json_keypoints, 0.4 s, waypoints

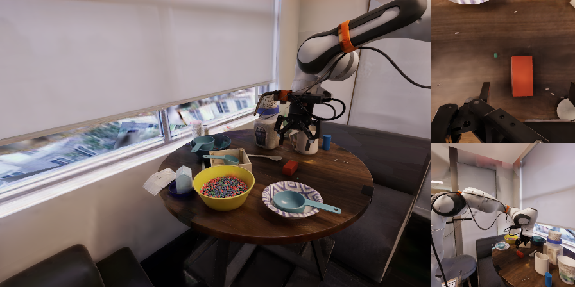R 598 -13 87, -2 34 -94, 100 7 0, 87. Camera 299 618 392, 68 -63 -38, -70 -71 -8
{"arm": {"points": [601.1, -53.1, 200.0, 544.9, -16.5, 87.1, 651.2, -8.6, 87.1]}}

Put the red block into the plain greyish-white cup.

{"arm": {"points": [602.3, -53.9, 183.1, 545.7, -18.2, 70.2, 651.8, -8.7, 70.3]}}
